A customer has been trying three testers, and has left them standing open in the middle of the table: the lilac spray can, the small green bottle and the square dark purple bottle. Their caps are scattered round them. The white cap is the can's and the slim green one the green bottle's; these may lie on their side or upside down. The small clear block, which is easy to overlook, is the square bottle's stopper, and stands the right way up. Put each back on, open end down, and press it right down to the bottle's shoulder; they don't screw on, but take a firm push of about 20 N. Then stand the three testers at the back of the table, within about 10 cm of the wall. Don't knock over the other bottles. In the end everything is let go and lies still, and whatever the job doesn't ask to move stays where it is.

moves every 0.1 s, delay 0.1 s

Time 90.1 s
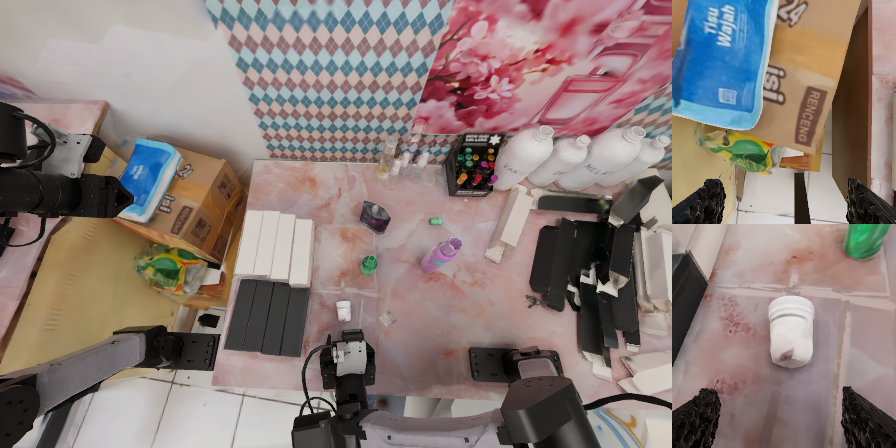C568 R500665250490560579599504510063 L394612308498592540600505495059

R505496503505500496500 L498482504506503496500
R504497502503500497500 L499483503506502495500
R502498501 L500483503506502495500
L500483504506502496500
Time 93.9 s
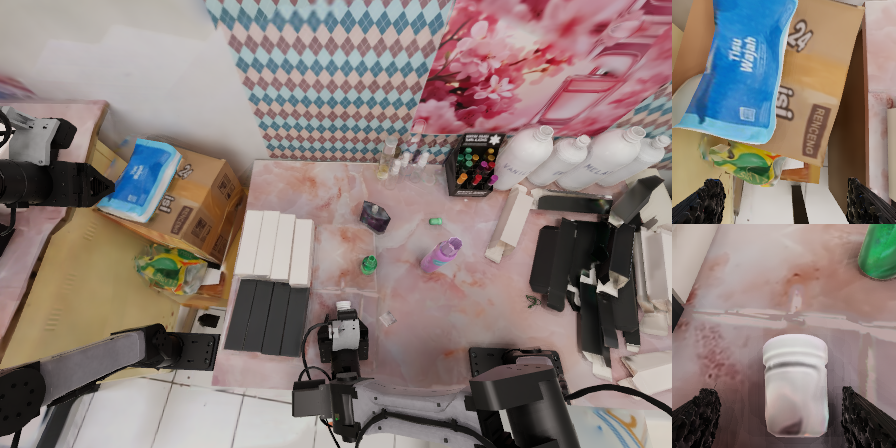C568 R497673261491557581600503509063 L390606310502589545600501495059

R505510509
R507509507501500497500
R509507505501500496500
R509506504500500497487
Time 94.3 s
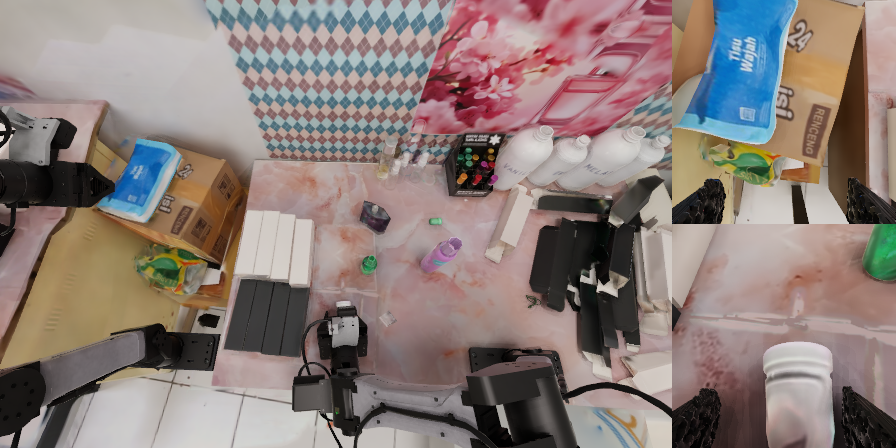C568 R497675262491557581600503509062 L390606310502589545600501495059

R508505504500500497487
R508505504501500497493
R507504504
R507504504
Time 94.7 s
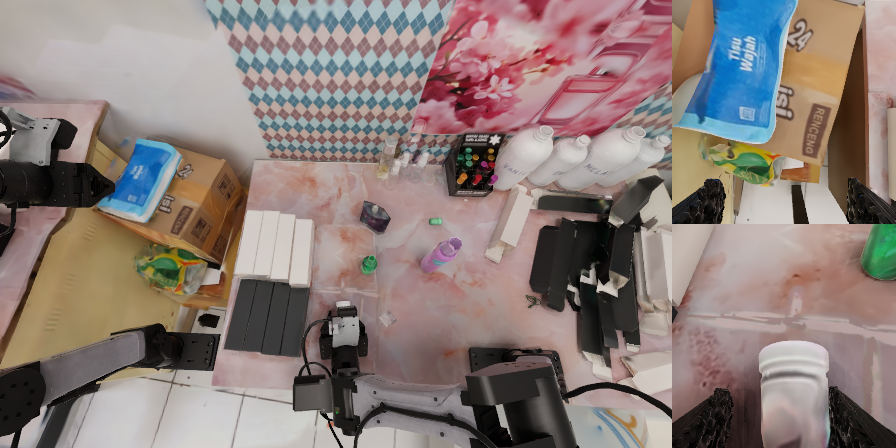C568 R498675262492557582600502509050 L390606310502589545600501495059

R507504504
R506503504500500498489
R503501503500499499489
R500500501500499500494
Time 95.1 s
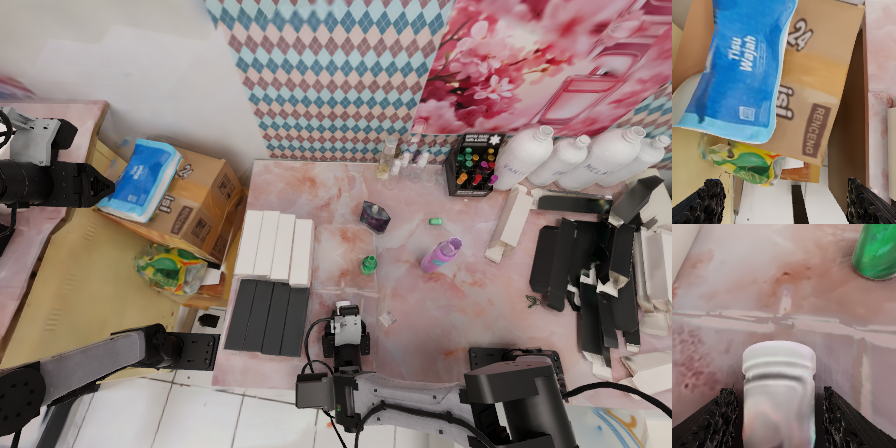C568 R500676264493557582600499508040 L390606310502589545600501495059

R499498500
R498497499
R498497499
R499497499500500501460
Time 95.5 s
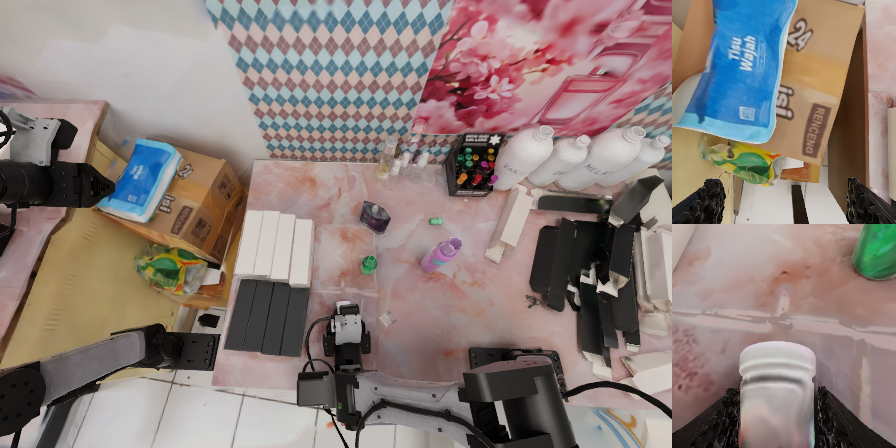C568 R500677264493557582600499509040 L390606310502589545600501495059

R499497499500500501460
R499497500500500501467
R499497500500500501467
R499497500500500501467
R499497500
R499497499
R499497500
R500498500
R500498500
R500498500
R500498500
hold
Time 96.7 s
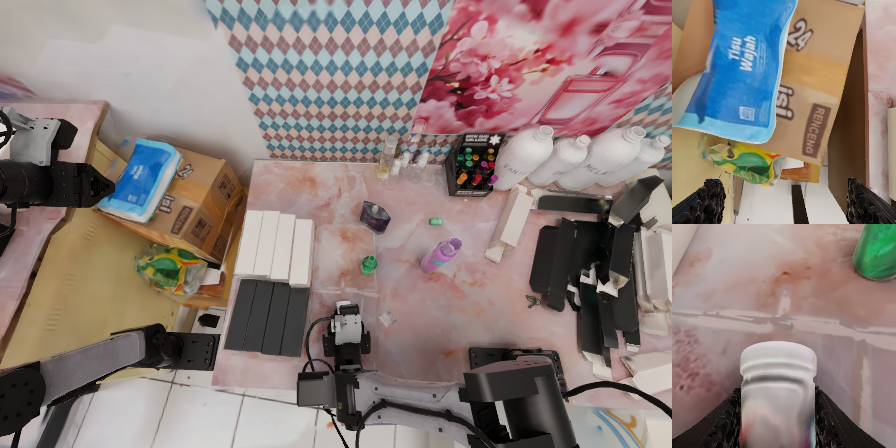C568 R500676264493557582600500509034 L390606310502589545600501495059

hold
hold
hold
R508494499497503497490
R515487498493505495490
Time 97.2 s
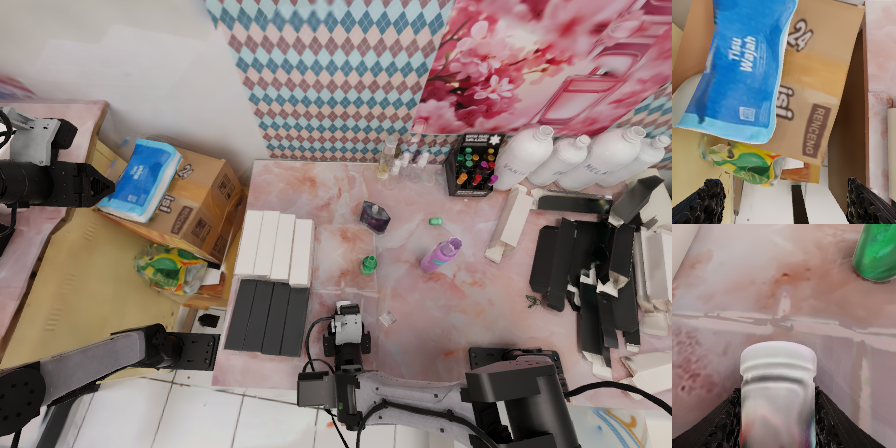C568 R500676264493557582600500509034 L390606310502589545600501495059

R522480497487511495490
R524475498482516497490
R525473499479519499490
R530476497477521498490
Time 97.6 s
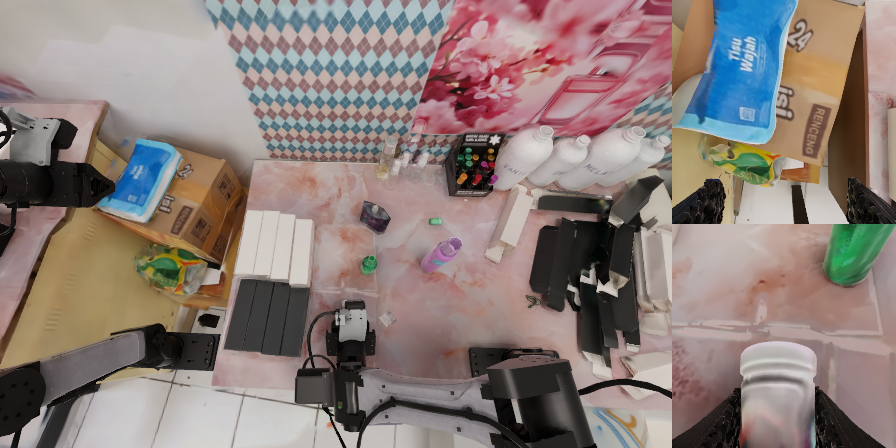C568 R504669264501568574600500499034 L390606310502589545600501495059

R532478495477521498490
R531478493477520499490
R531477492477520500490
R530475491477521502490
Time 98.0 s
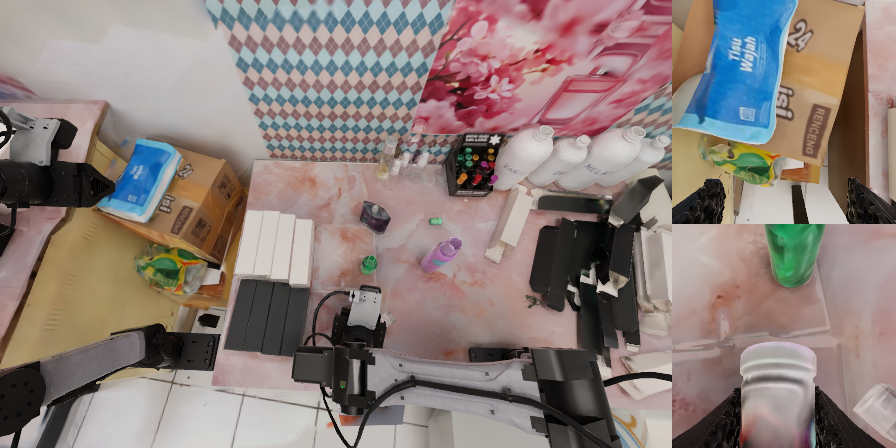C568 R511662265511581557598501480034 L390606310502589545600501495059

R529474491477521503490
R529474490478521503490
R528474490478520504490
R527474489478520505490
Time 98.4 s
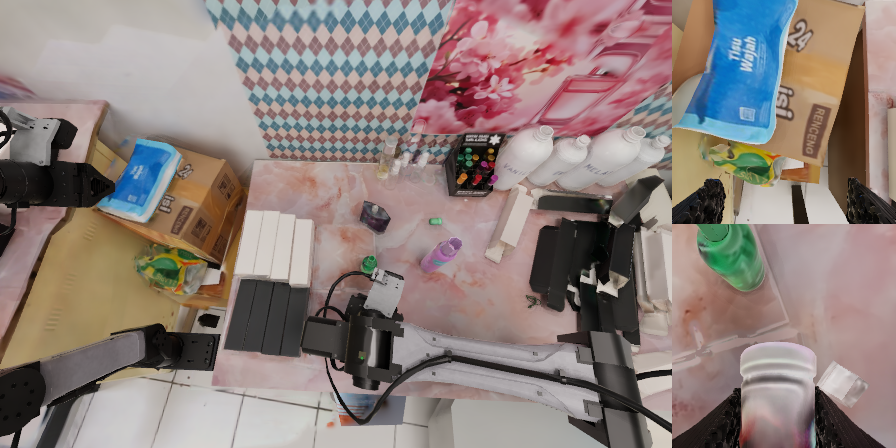C568 R517653266514591539592502461034 L390606310502589545600501495059

R527474489478520506490
R526473490478521507490
R525473490479521508490
R523473490479520509490
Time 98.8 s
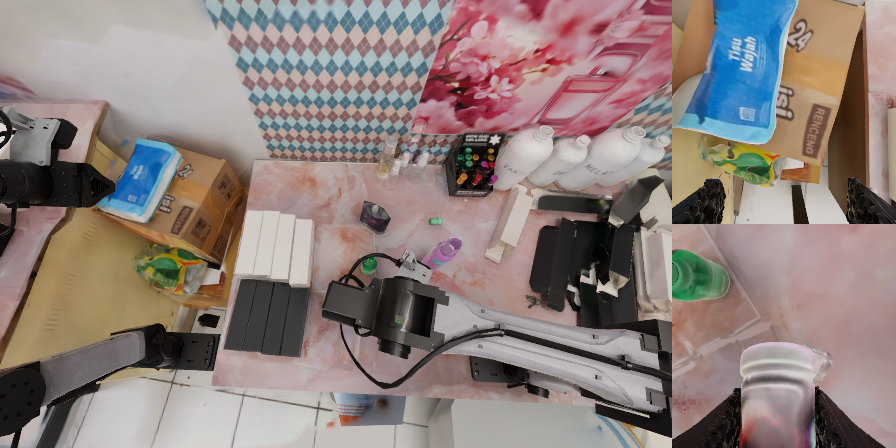C568 R524645267510597521583503444034 L390606310502589545600501495059

R523474491480520510490
R521474491480520511490
R520474493481520512490
R520475494481519513490
